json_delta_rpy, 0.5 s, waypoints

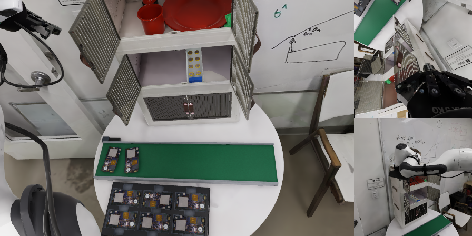R 668 279 754, 54 -15 -83, 54 81 21, 0. Camera 166 -185 1166, 50 20 -84, 14 -98 -15

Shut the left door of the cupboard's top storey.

{"arm": {"position": {"x": 1.1, "y": -49.5, "z": 7.0}, "rotation": {"roll": 0.0, "pitch": -0.7, "yaw": -0.1}}}
